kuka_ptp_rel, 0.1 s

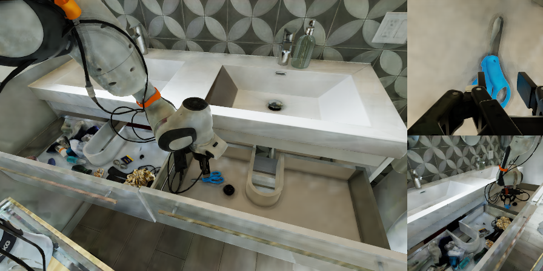R joints -19 46 -5 -117 15 164 16, 513 -248 -217, 2 -1 -100, 79 61 1, 39. Camera 125 -499 450, 60 37 -71, 48 -88 -6

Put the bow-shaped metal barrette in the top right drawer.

PTP_REL {A1 3.36, A2 -3.29, A3 -1.59, A4 -2.99, A5 -0.10, A6 -0.80, A7 4.94}
GRIP(39.3)
